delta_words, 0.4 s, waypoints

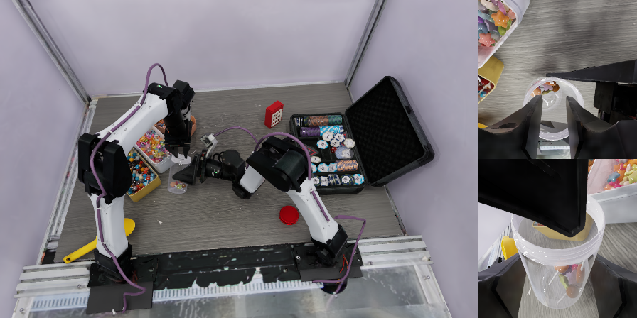R -210 814 471, -97 -3 22, 14 70 70, 64. L -204 772 520, -1 100 9, 100 1 0, 27. Camera 894, -2 84 54, 100 2 0

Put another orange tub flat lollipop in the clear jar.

R right 0 close 42 L left 12 up 20 away 51 tipaway 4 ccw 6 close 1
